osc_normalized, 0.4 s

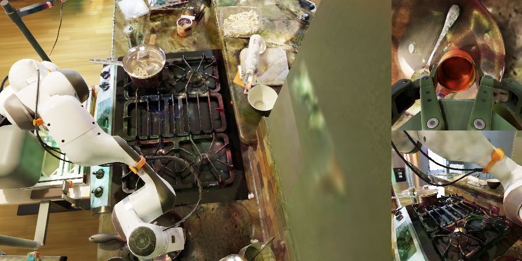R 445 -534 45, 4 8 -100, 71 -70 -3, 51. Camera 568 -634 1110, 2 45 -89, 100 -8 -1

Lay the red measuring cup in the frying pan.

[-0.002, -0.003, -0.108, 0.000, 0.000, 0.000, 0.73]
